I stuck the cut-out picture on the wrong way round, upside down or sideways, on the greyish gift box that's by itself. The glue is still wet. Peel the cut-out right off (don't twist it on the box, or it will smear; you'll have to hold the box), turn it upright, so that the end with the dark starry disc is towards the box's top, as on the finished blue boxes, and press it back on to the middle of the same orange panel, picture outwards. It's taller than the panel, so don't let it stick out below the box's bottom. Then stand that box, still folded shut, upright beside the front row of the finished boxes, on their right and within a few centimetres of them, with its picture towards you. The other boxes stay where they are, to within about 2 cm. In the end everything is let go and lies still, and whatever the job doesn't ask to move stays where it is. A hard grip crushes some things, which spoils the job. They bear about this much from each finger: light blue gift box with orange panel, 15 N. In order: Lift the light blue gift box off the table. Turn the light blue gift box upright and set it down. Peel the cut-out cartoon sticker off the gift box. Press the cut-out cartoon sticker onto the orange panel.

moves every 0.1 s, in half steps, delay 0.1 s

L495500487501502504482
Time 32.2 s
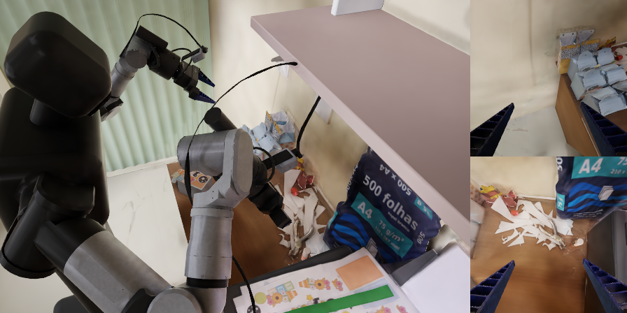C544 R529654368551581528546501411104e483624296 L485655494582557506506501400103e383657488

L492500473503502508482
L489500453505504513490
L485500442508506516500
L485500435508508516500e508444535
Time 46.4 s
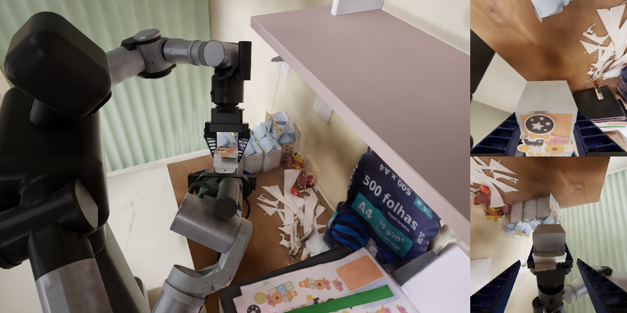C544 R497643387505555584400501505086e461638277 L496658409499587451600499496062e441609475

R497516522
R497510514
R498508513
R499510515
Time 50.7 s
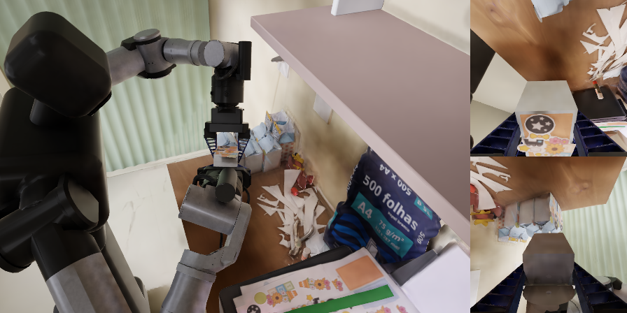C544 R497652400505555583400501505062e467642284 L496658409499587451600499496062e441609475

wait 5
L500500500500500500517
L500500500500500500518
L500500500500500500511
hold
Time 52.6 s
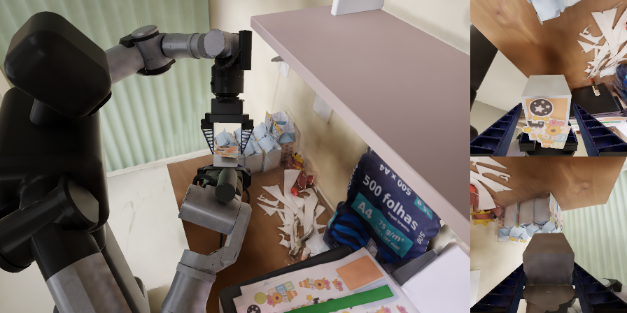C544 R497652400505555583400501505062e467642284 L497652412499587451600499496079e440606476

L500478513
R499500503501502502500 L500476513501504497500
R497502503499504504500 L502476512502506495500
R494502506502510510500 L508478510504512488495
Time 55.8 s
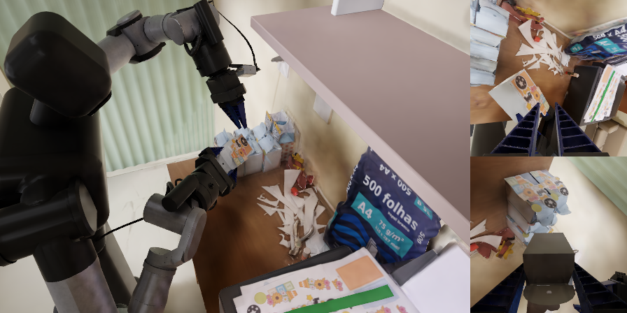C544 R499658415532533589443432546062e446673302 L508635420546583467553445436025e431598484

R505500502504506505500 L500500500502504495500
R508500504505506507500 L503500501504504494500
R503502503504504505500 L500500500502502495500
R504504505504506505500e475516526 L500500500502504495500
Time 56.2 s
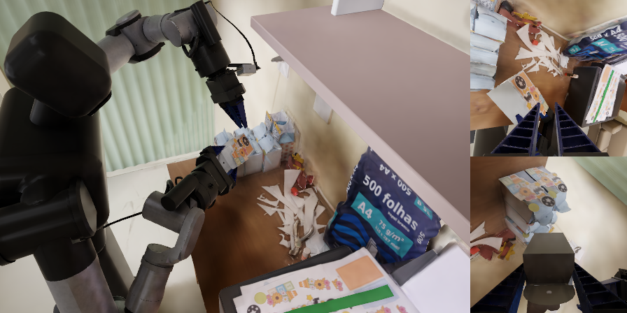C544 R499658416534531589447429546062e443675306 L509635420548581467550444434025e430598484

R506504506506508506500e472518534 L503500501504504494500
R505502502505504507500 L502500499502502495500
R505504502504504505500 L500500500502502495500
R508502504505508507500 L501500502504504494500
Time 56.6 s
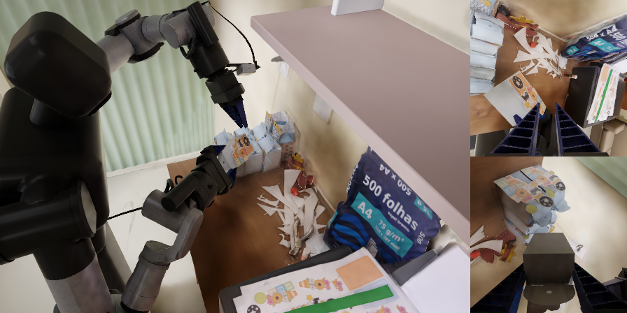C544 R500658417536530589451425545062e439678310 L509635420551580468546443432025e430599485

R503502503505506507500 L502500499502504495500
hold
hold
hold
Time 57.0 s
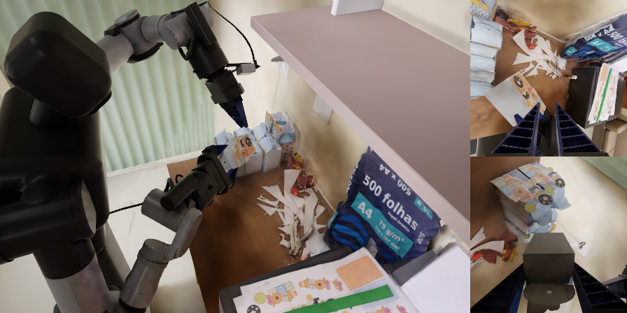C544 R500659417538529588454423545062e437679312 L509635420552579468544443430025e429599486

hold
L492506503495490504488
L485514505488478509488
L481518507484474510493
L481518505483476511500
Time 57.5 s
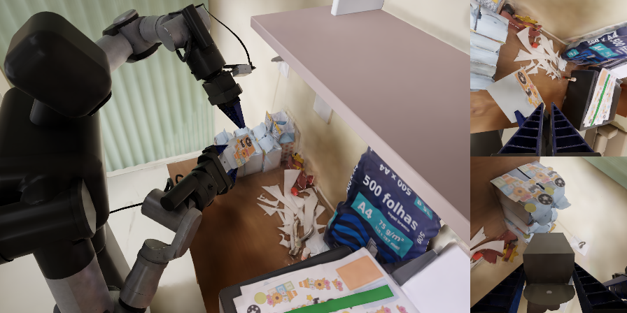C544 R500659417538529588455423545062e437679312 L508636421553579469553441439014e427599487

L481518507484476510500
L481518505484476510500
L481518505484476510500
L481518505483474512500
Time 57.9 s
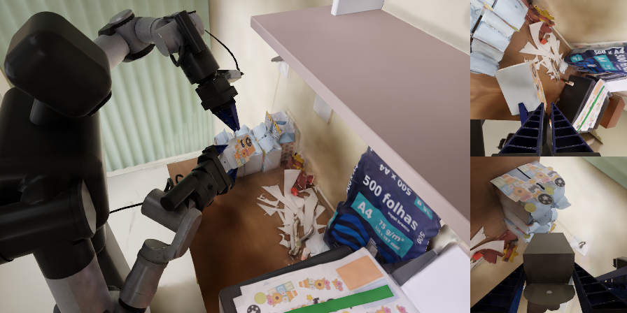C544 R500659417538529588455423545062e437679312 L504639422553579469567439458013e423600490

L494520500490484508500
L503522497497494503500
L504522494497496503500
L502516495
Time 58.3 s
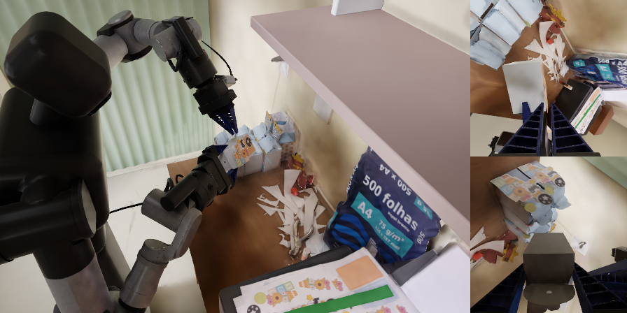C544 R500659417538529588455423545062e437679312 L503643422553579469573439469013e422601491

L502514495499498503500
L502514495497496503500
L502514495
L503512497
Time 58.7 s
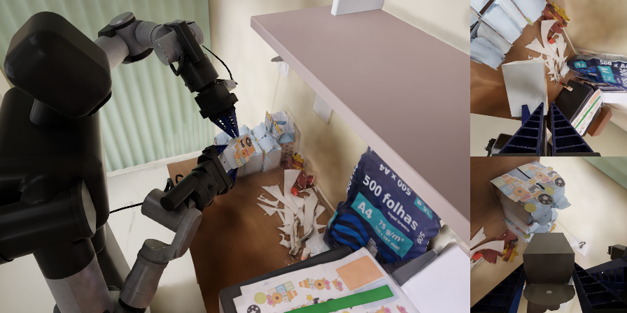C544 R500659417538529588455423545062e437679312 L504645421552579469575440472013e423602491

L502512495498498501500
L501508497
L499506498
hold
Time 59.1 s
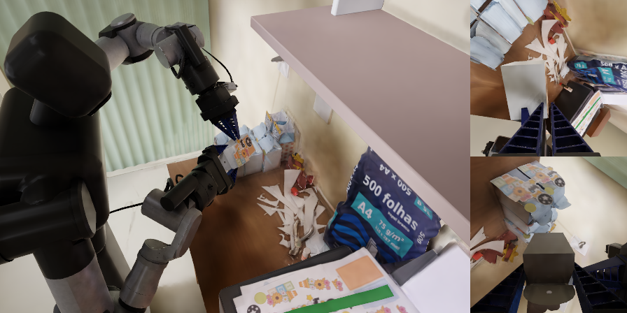C544 R500659417538529588455423545062e437679312 L504646421553579469575440473013e423603491

hold
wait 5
L500500500500500500486
L500500500500500500486
hold
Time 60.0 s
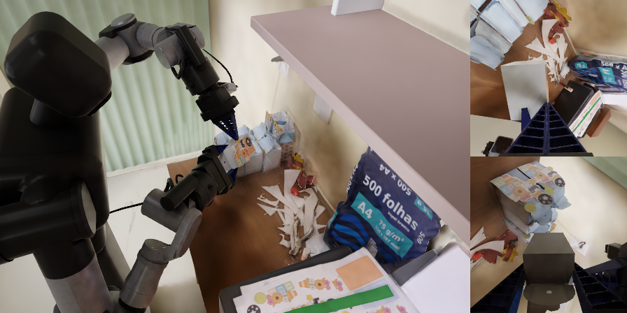C544 R500659417538529588455423545062e437679312 L504647421552579469575440473003e423603491

hold
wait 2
L504496499
L511490496
L521482493
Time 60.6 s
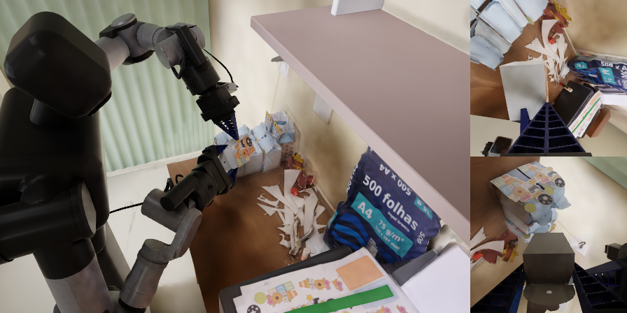C544 R500659417538529588455423545062e437679312 L505647421552579469575440473001e423603491

L526478491
L515484495
L504494499
hold
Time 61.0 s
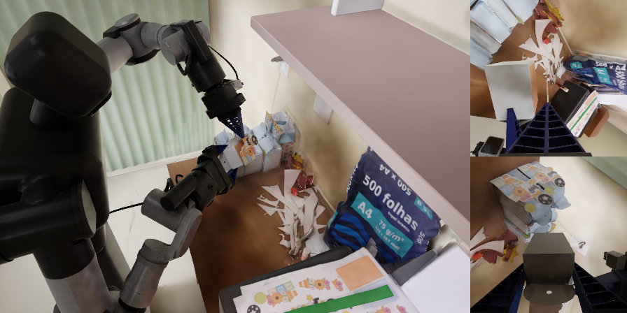C544 R500659417538529588455423545062e437679312 L509643419552579469575440473001e426603488

hold
R499498498498498494500 L496494501495502498499
R499494496497494491500 L495490504487504494499
R494490494494490483500 L490484508476508487499
R497486491492488477500 L486482507471510485499
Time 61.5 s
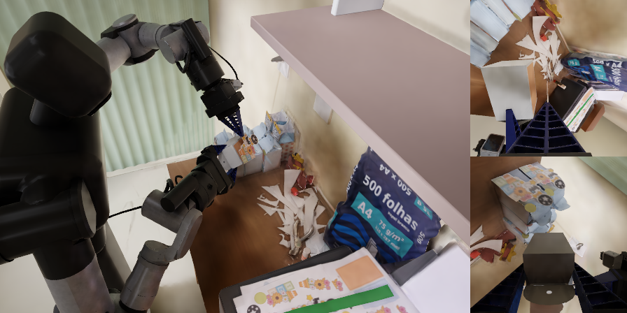C544 R500658417536528589449426544062e438678310 L508642420554575462572435475001e423604491

R495484491492488477500 L485482512469510486499
R497484491492488477500 L484482510469512484499
R495484491492486477500 L485484512470510483499
R496484489492486477500 L484488510470510483499
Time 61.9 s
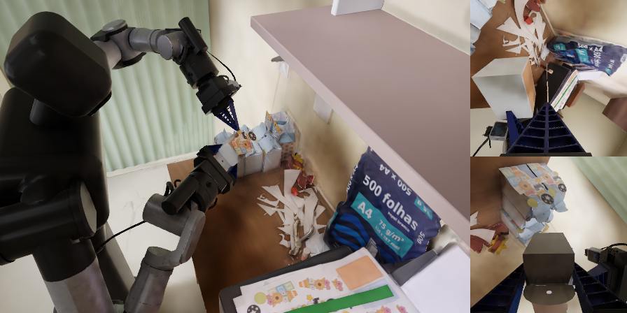C544 R498655416533528590436436543062e443675304 L505638421557560444563424484001e412610497

R496484489491486480500 L484488510470512483499
R498486490491484480500 L485490512470512483499
R498484490492482477500 L489490510472512480499
R500486489490484478500e529468475 L488490509472512480499
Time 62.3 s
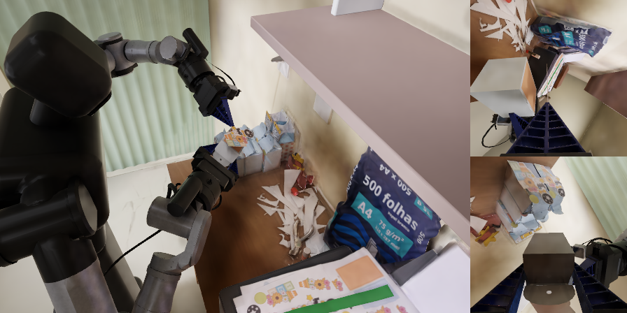C544 R496651414525529592421452537062e450667295 L501635422557536426549413496001e403623500

R500486489491484480500e529468479 L486492509472512480499
R500486487491482480500 L486492509474512480499
R502486487491480480500 L488492507475514479499
R502486489491480480500 L488492507477514477499e511580460
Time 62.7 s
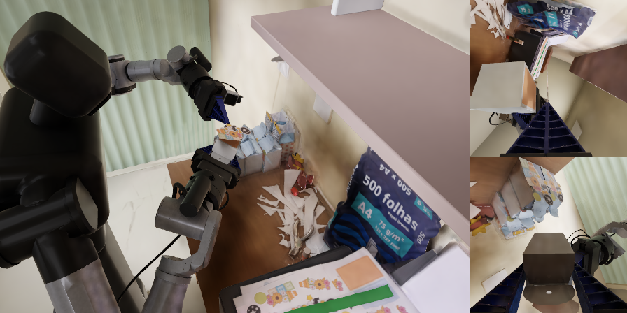C544 R495649412517532593410467528062e457659290 L498634422552512415536407509001e401640496

R503486490493480479500 L489492506479514476499e516572456
R500486489493478481500 L489492506478514474499
R502488489491476482500 L489492504482514473499
R502488489491476480500 L489496504484514474499
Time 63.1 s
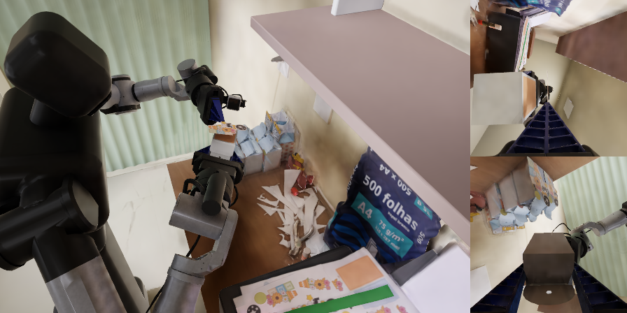C544 R494646410505535593403481513062e463652287 L494632423541489410519404520001e405653487

R501486491491476480500 L488492502485514471499
R501488491491474482500 L488494502487514469499
R501488491493472481500 L487494500491514469499
R501488491494470483500 L487494500493514469499
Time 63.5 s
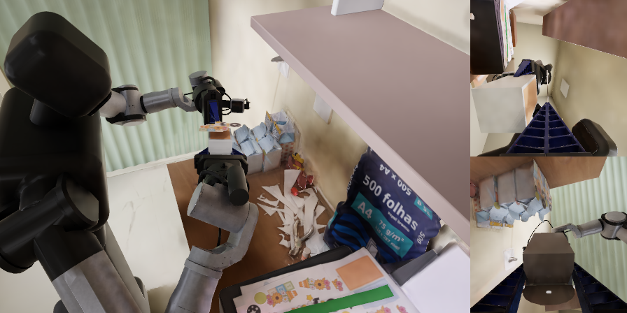C544 R493644408492541591400496493062e469647290 L491632422527473407500404528001e412658480

R498490494496470482500 L487492498497514467499
R496494495496470482500 L486494497499512468499
R494496496495468485500 L485494495502510470499
R495494498496468484500 L485496495506510470499
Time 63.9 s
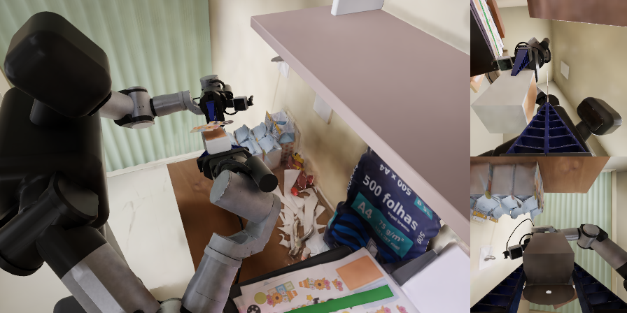C544 R491642406478547586405509471062e476644296 L487631421510467406481407530001e421657476

R495496498496468484500 L483496495511510471499
R492500496497468486500 L483496493511508473499
R491500499500468487500 L480498492516506473499
R491502499502468487500 L480500490518506474499e506470521
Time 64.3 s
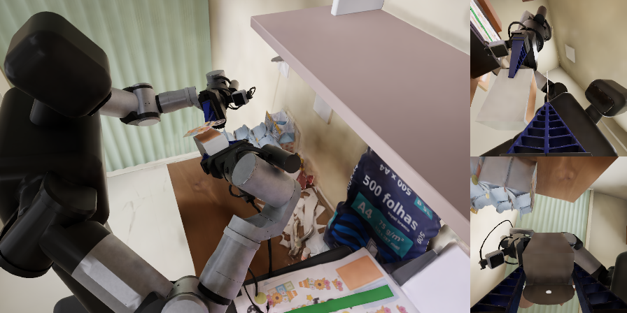C544 R490642406464551578416519449062e482640304 L483630420498474404463411525001e426653475

R496500499501480491500 L487498494512504485499e501474521
R496500501500484494500 L489500493513504489499
R491502499501478491500 L487502492516504486499
R492502501501478491500 L485498493515502484499
